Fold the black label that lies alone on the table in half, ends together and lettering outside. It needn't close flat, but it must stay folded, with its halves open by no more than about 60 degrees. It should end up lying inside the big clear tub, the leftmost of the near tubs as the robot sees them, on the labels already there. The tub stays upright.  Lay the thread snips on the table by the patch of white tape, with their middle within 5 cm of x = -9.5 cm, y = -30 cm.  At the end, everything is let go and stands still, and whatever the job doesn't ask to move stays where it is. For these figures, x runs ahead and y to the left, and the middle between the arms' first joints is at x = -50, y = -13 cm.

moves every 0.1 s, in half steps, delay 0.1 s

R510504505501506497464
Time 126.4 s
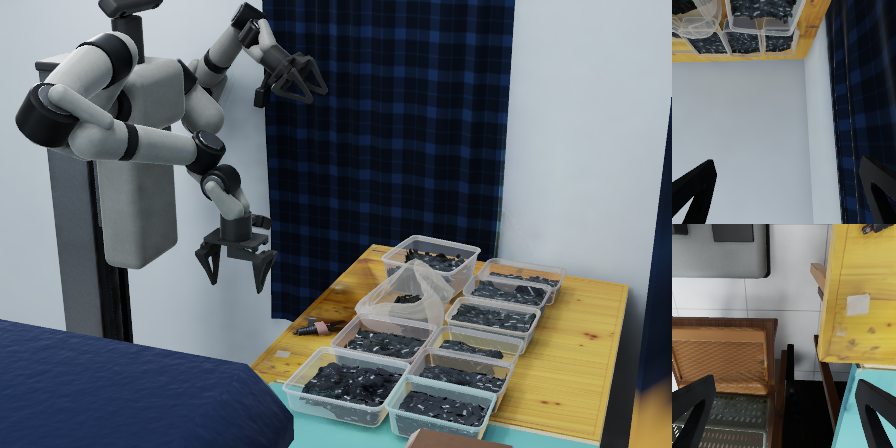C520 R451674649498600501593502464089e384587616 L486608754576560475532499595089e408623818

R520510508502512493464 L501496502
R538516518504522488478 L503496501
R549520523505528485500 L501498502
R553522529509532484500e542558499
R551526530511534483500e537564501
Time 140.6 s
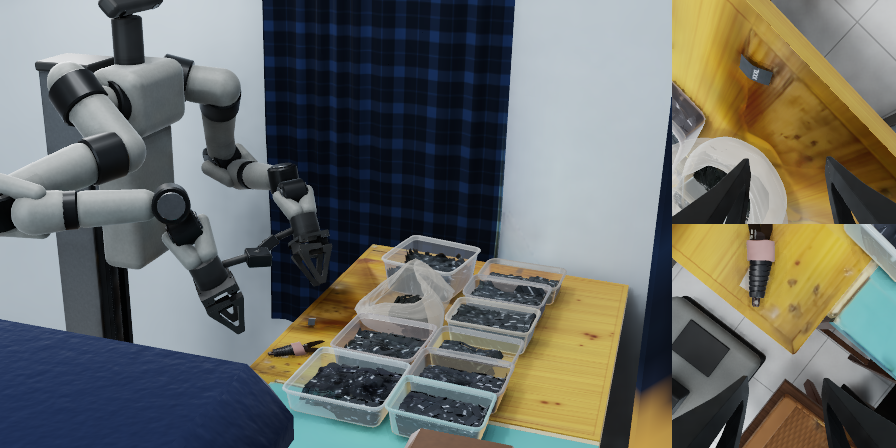C520 R453684630540591512528500404047e356624620 L488692691529588462479545587046e431654790

L490492438542526474500
L486488445545528484500
L484486450547526494500
L491484465533518498500e567472446
L493484475517512500500e557466471
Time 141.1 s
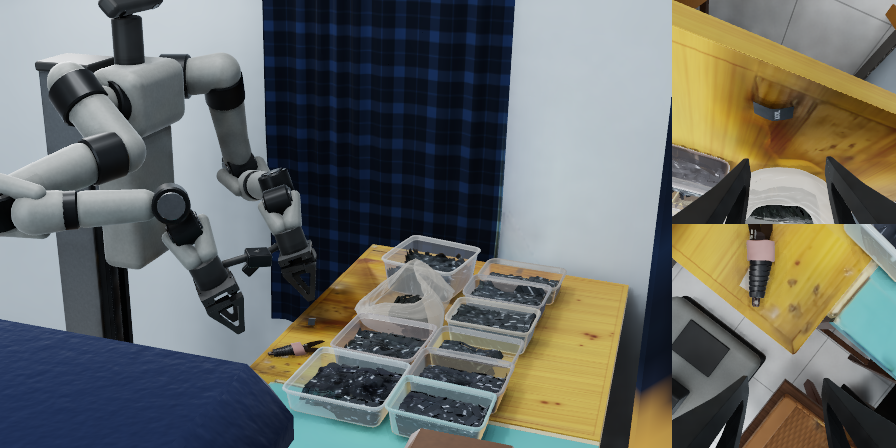C520 R453684630540591512528500404047e356624620 L482692679532594489503511599046e442654774

L501492491513508502500
L498498494514506503500
L492496490510506503500
L492494490505506502500e538462494
L497498497e535466502
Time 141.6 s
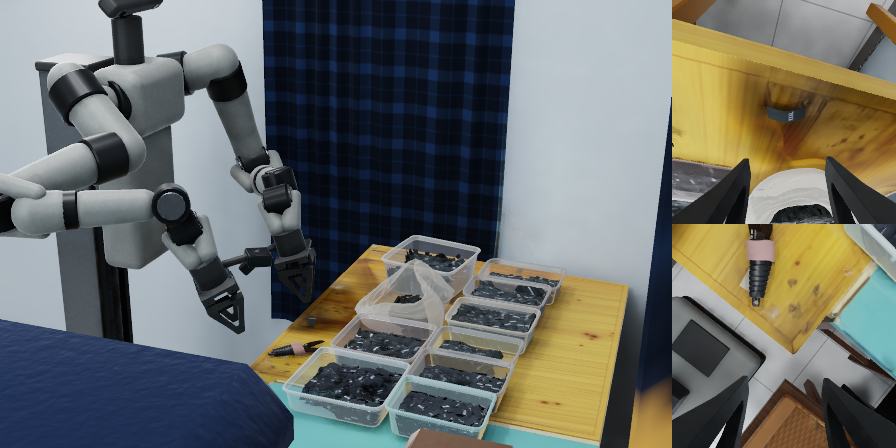C520 R453684630540591512528500404047e356624620 L480692677528596496508502600046e450650770

L507494502
L505498502
hold
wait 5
L504512499501498502500
L506526500500498506500
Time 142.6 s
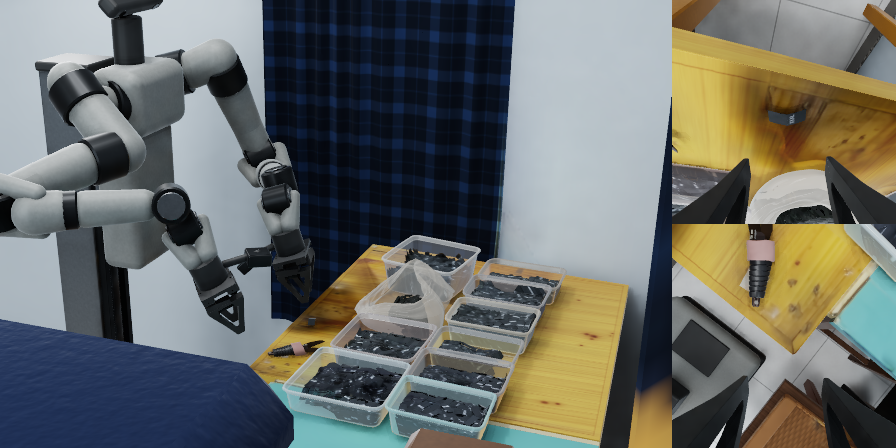C520 R453684630540591512528500404047e356624620 L481692677528596497508501600046e454646770

L504542501500498513500e518482496
L506544498499500515500e523476494
L508536499502500512500
L503534501503500509500
L496526495500502506500
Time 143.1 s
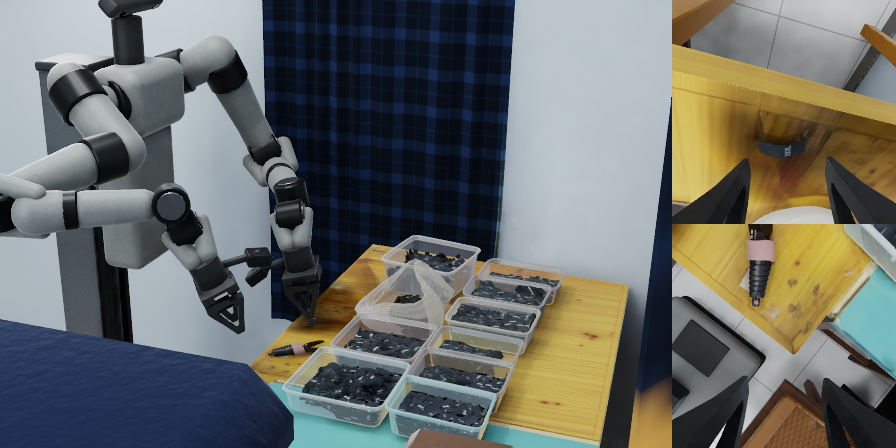C520 R453684630540591512528500404047e356624620 L483702678519598499506500600046e457643769

L498520494e513484495
L497514497e518476498
L499506498
hold
L496504501
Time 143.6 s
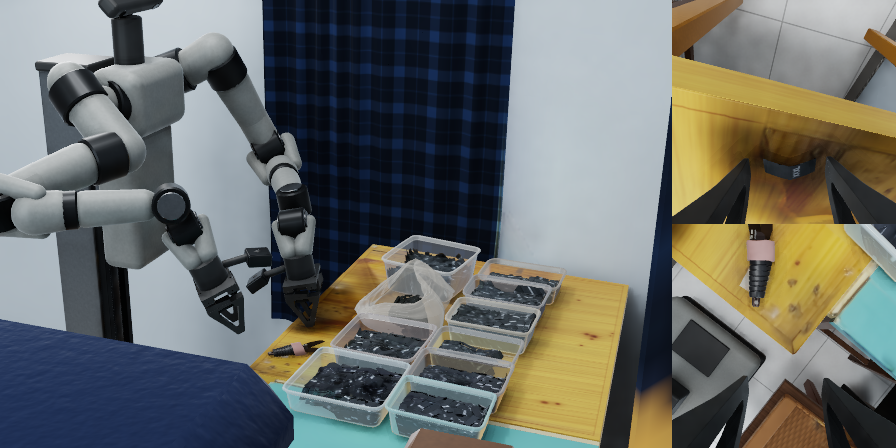C520 R453684630540591512528500404047e356624620 L483705677518598498507501600046e458641768

L496504501
L496502501
L496502501
L496502501
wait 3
L500502500500500500460
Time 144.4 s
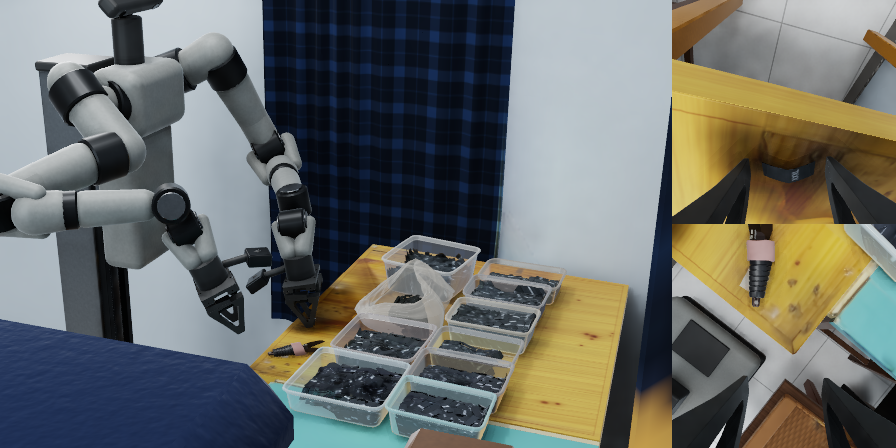C520 R453684630540591512528500404047e356624620 L483705677518598498507501600046e458641768

L500502500500500500460
L500500500500500500466
L499500498500500500486
hold
hold
